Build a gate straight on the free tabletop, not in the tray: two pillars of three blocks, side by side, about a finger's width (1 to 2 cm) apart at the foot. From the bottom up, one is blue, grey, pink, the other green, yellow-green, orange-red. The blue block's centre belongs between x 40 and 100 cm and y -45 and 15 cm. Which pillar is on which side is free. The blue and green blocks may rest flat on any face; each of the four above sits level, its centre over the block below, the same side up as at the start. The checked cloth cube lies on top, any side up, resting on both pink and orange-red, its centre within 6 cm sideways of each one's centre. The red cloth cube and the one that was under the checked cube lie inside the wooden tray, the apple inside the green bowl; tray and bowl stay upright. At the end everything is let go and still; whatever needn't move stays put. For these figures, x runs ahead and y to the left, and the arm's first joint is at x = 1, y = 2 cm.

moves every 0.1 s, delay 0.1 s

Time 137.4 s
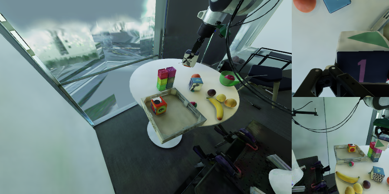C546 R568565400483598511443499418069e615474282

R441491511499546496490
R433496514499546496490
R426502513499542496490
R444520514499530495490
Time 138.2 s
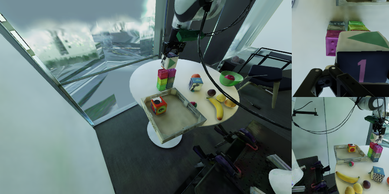C546 R536570399491599514407496464069e601481286

R501516514502504496490
R500509511502504497490
R499504509502503497490
R499502509502503497490
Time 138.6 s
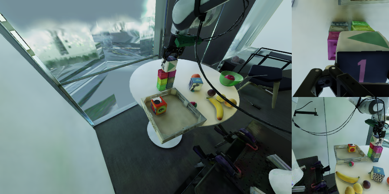C546 R537575400492599515406497465069e599484288

R499502509502503497490
R499502509502503497490
R499502509502503497490
R499502508502502497490
R499502506
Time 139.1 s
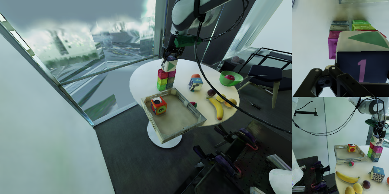C546 R537575401493599516406499467069e599484288

R499501504
R500500502
hold
R502499499
